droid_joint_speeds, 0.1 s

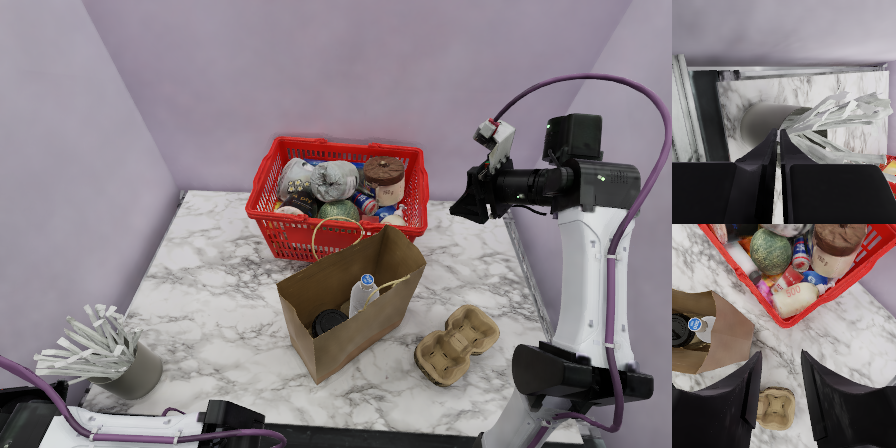R joints -6 108 140 -79 -43 -36, 411 -245 378, 57 63 -54, 74 -67 -1, 40. L joints 91 37 40 -47 31 -21, 91 489 183, 49 64 -59, 81 -9 57, 3. Camera -42 -24 833, 64 3 -76, 5 -100 1

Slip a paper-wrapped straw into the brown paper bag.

[0.00, 0.00, 0.00, 0.00, 0.00, 0.00, 0.54, 0.00, 0.00, 0.00, 0.00, 0.00, 0.00, 1.00]
